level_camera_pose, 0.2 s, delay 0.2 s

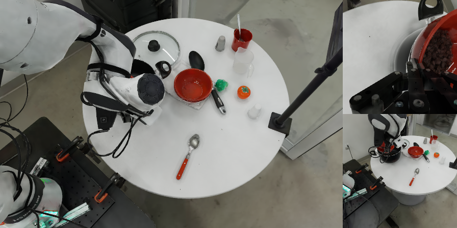R -178 761 411, -39 86 33, -11 -40 91, 3. Camera 956, 0 89 45, 100 0 0
R456690353461586533489460591003

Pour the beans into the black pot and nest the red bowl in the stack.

R441689358461586534499463593000
